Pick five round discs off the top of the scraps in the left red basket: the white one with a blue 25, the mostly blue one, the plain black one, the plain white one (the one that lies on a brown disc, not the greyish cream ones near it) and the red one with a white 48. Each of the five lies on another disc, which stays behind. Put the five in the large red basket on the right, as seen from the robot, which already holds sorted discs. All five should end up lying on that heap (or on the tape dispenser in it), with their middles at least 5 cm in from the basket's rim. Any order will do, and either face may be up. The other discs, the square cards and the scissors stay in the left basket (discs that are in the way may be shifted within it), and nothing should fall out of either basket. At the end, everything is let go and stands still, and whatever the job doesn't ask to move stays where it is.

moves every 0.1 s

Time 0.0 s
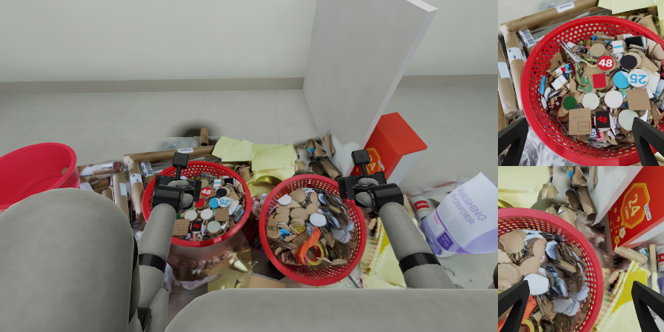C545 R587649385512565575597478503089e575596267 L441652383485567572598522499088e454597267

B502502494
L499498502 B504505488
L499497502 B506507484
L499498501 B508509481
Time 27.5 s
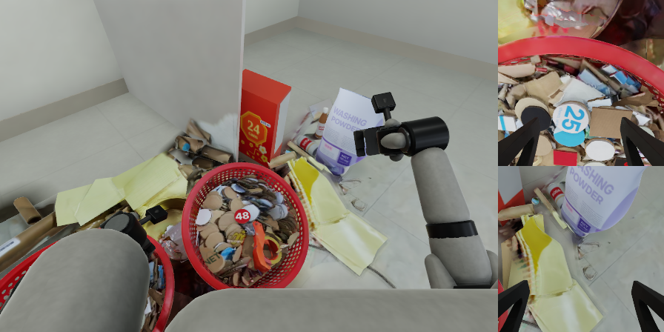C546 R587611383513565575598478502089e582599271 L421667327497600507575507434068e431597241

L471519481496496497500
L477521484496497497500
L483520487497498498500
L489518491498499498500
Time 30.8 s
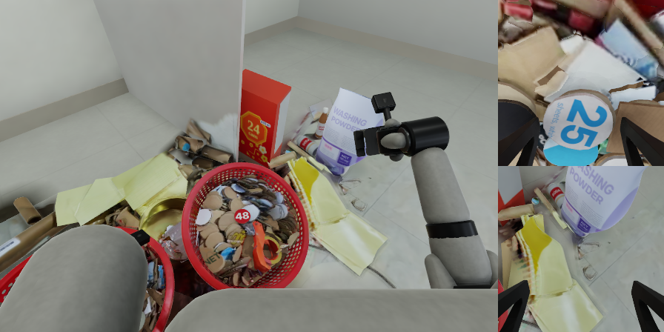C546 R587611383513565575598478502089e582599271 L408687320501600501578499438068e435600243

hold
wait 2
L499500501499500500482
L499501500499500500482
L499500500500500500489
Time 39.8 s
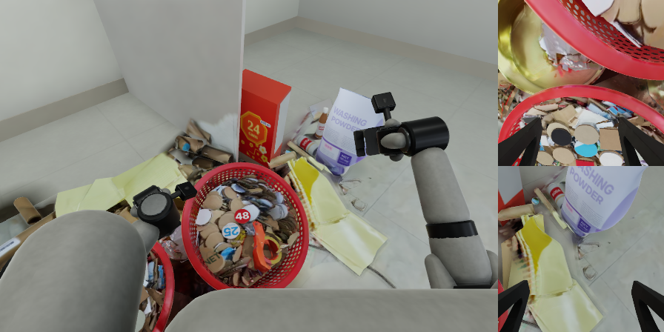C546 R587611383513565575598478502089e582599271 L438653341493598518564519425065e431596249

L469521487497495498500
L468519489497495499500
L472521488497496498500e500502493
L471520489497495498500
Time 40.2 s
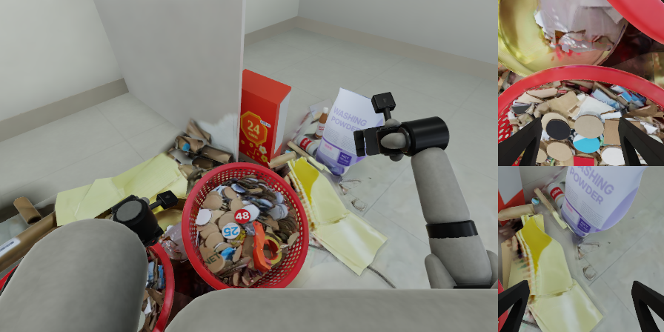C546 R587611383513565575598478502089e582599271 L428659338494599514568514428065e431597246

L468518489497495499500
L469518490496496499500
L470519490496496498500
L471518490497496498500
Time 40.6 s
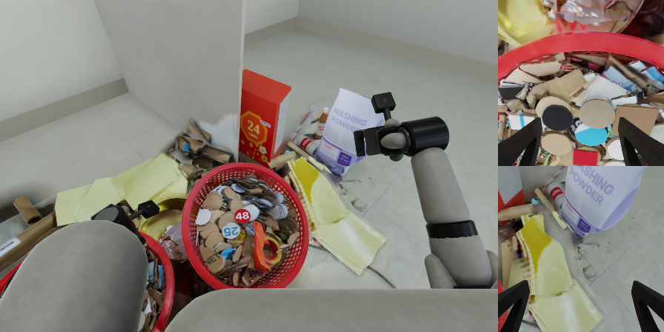C546 R587611383513565575598478502089e582599271 L415667333496600508573508432065e431597245

L469517492498496498500
L469517492497496498500
L469517492497496498500
L475515496498498498500
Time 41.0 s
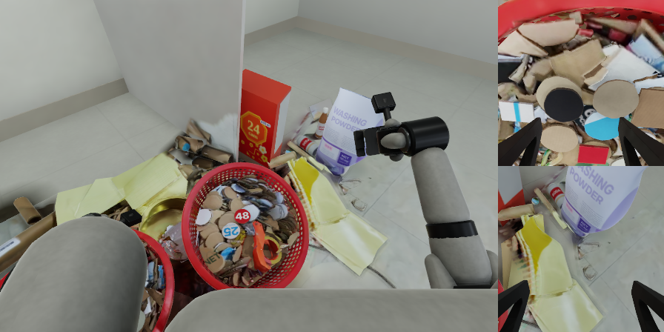C546 R587611383513565575598478502089e582599271 L403674329499600503576503436065e430596247

L480515498499498498500
L486514499
L489512500500499499500
L491509500499499499500
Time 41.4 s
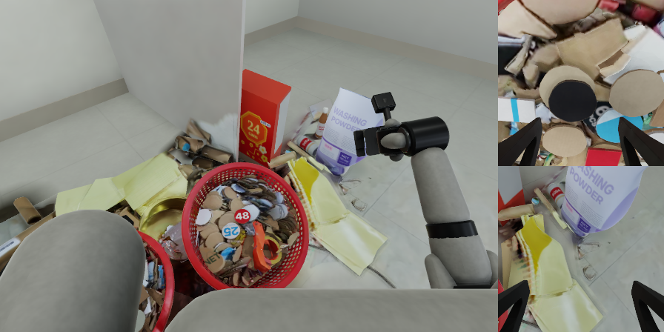C546 R587611383513565575598478502089e582599271 L396680327501600500578499437065e431596251

L493507501
L497506503
L500508502
L501509501
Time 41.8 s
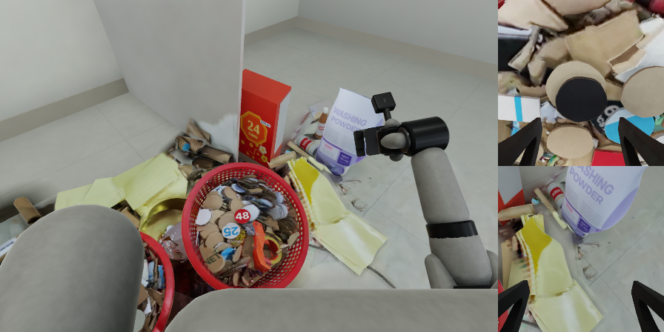C546 R587611383513565575598478502089e582599271 L393682327501600500579499438065e431596253

L502510501
L503510502
L502506502
L502502502
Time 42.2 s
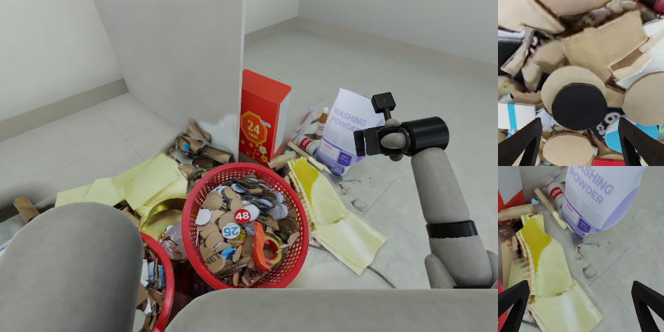C546 R587611383513565575598478502089e582599271 L394685327502600500579499438065e432596255

L501501502
hold
L501501501
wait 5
L500505500
L500508500
L500509500
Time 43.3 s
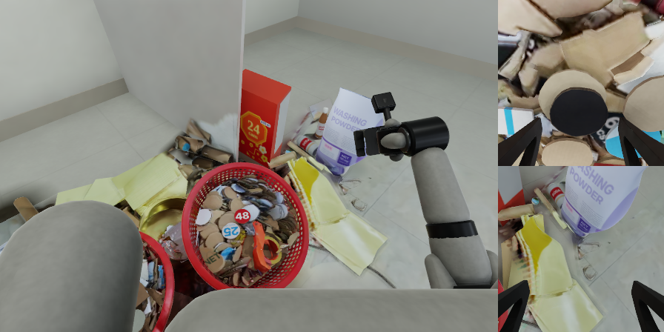C546 R587611383513565575598478502089e582599271 L394686327502600500578499438065e432596255

L499508502
L498507503
L499507502
L500504501
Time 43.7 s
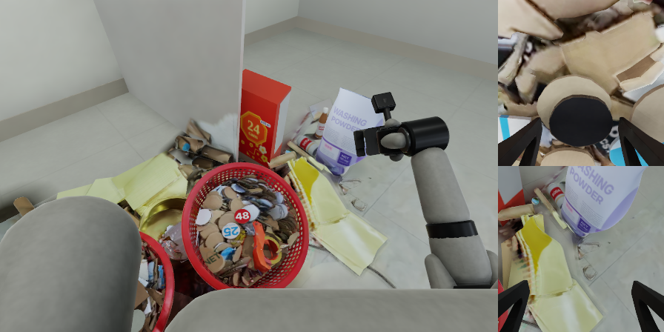C546 R587611383513565575598478502089e582599271 L394689328502600501578499438065e433596258

hold
hold
hold
hold
L500501501500500500481
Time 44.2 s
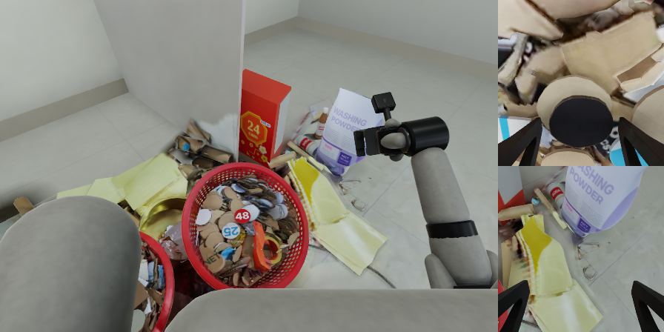C546 R587611383513565575598478502089e582599271 L394690328502600501578499438061e433596258

L500501500500500500481
L500501500500500500489
L499500500500500500495
L499500500500500500495
L499500499500500500495
L499495499500500500505
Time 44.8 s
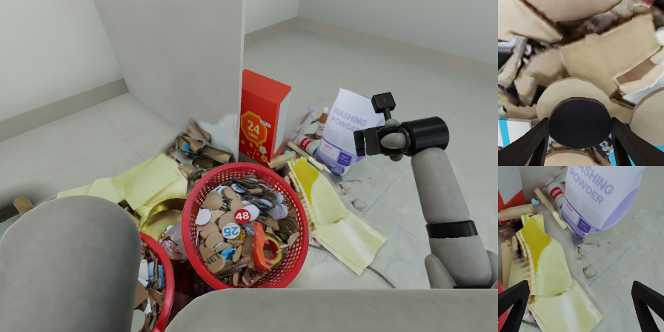C546 R587611383513565575598478502089e582599271 L394689328502600501578499438052e433596258

L499490499
L499482499
L497476496
L496484496
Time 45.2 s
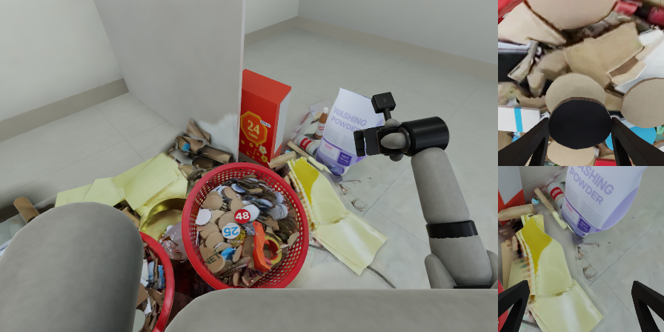C546 R587611383513565575598478502089e582599271 L395682330501600502577500437052e432596255

L497494497
L499502495
L499501495
L499501496
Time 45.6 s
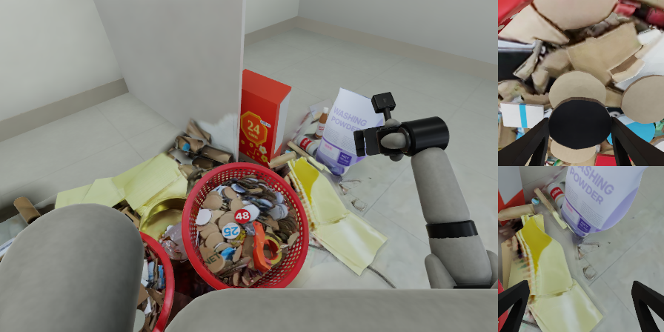C546 R587611383513565575598478502089e582599271 L395682329501600502577500436052e431596254

L498501497
L498500498
hold
hold
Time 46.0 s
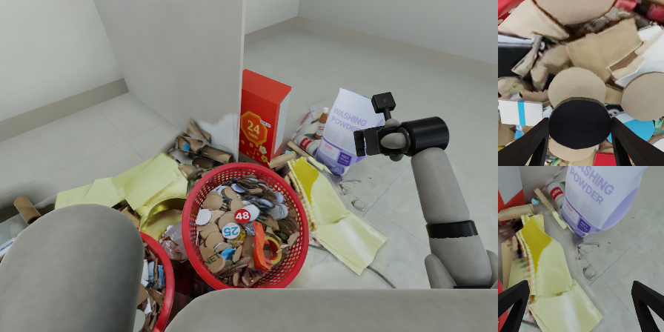C546 R587611383513565575598478502089e582599271 L394681329501600501578500437052e431596253

hold
hold
L513489506501501501500
L524477512502502502500
L536465520505505504500
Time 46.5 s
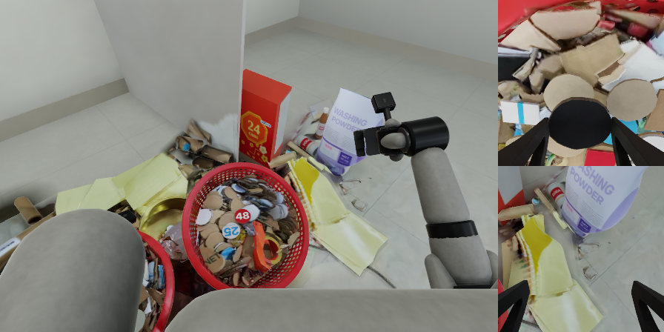C546 R587611383513565575598478502089e582599271 L400675331500600504578502437052e431596251

L538462520505505505500
L543462520505506504500
L542463518504507504500
L541461519504507504500
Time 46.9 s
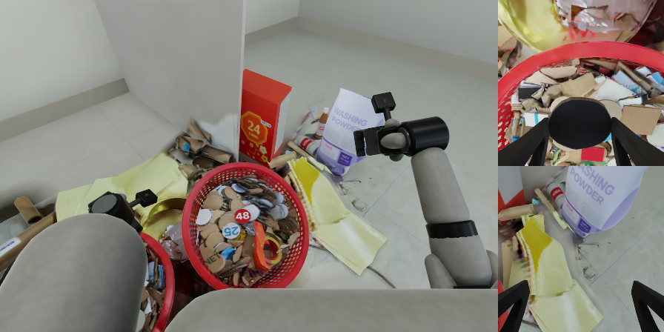C546 R587611383513565575598478502089e582599271 L417659339496599510573510432052e429594249

L540459521505507504500
L539456525505508504500
L539455526505508504500
L539455525505508504500
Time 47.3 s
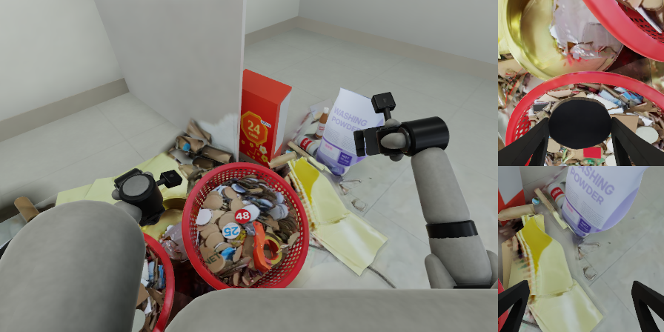C546 R587611383513565575598478502089e582599271 L433644346493599515566516426052e425589256

L539454526505508504500e485466536
L536467525504507503500e492470536
L530478525504506503500
L520488520504504503500
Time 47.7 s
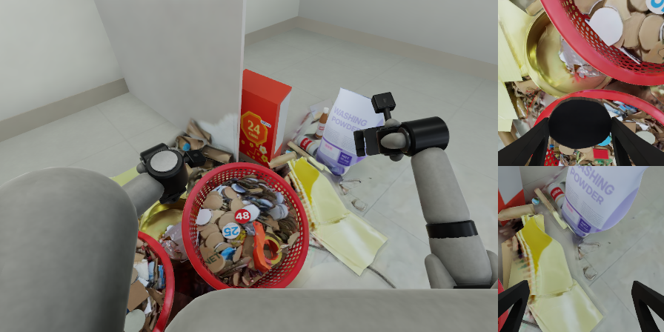C546 R587611383513565575598478502089e582599271 L447633354492598519558520421052e424580268

L523507515502504502500
L522519515501504502500
L526523515501505501500
L527521516502505501500
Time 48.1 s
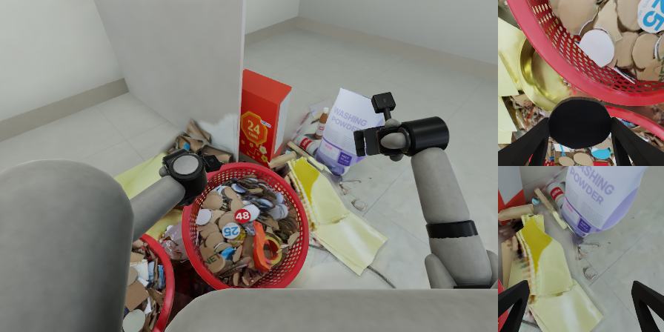C546 R587611383513565575598478502089e582599271 L455641357491598519555520419052e430584272

L527522517502505502500
L528523515501505501500
L528523515501505501500
L528522517501505501500
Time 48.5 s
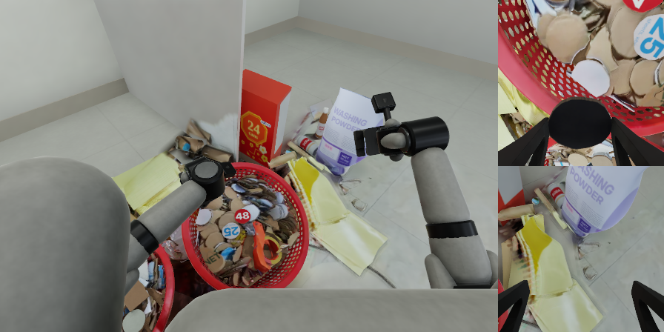C546 R587611383513565575598478502089e582599271 L464651362490598518551521416052e439590276

L529523515500505501500
L529521516501504501500
L529521517501504502500
L527520515500504501500
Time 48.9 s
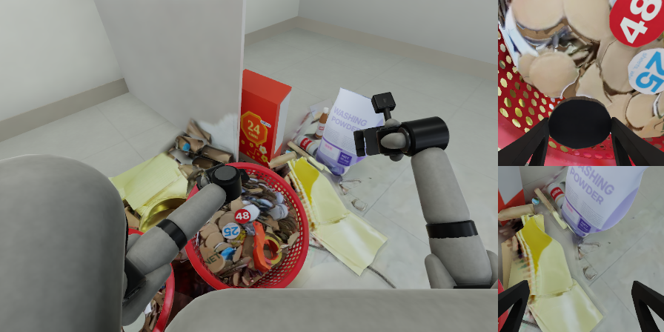C546 R587611383513565575598478502089e582599271 L473662366489598516547519414052e450593281

L521510512501504500500
L514508510502503501500
L509511509502502501500
L509514507501502501500
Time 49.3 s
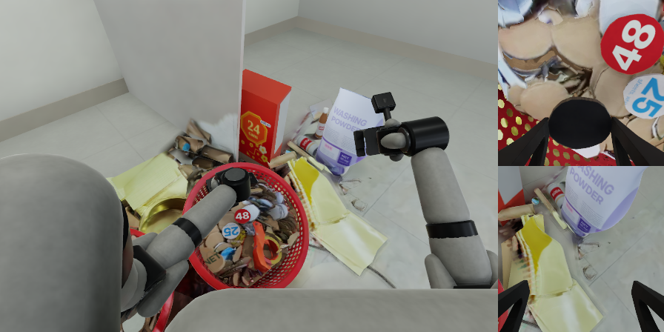C546 R587611383513565575598478502089e582599271 L477666368489598516545519413052e456594283

L508510508
L508508505
L505505505
L503506504
